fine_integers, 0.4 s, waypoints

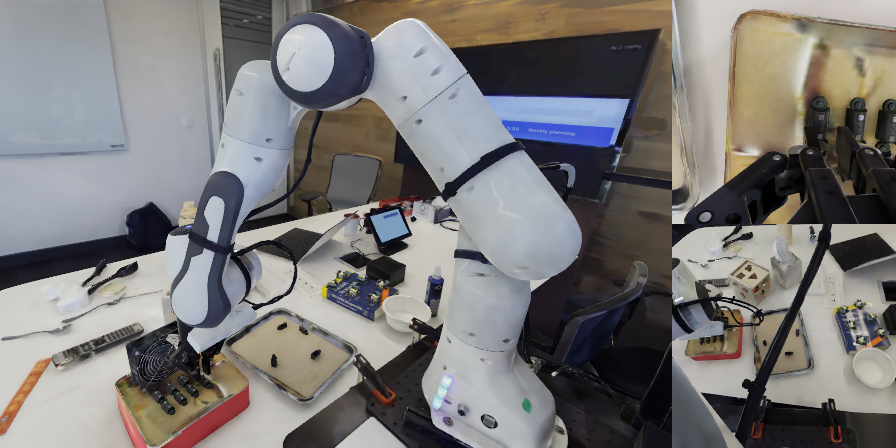R 457 277 89, 0 1 -100, -16 99 1, 20. Camera -131 487 664, 65 -68 -35, -70 -71 6
45678,27685,8936,2555,-31296,-87,1957

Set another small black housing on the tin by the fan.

46784,14929,10946,9783,-29825,-47,5207
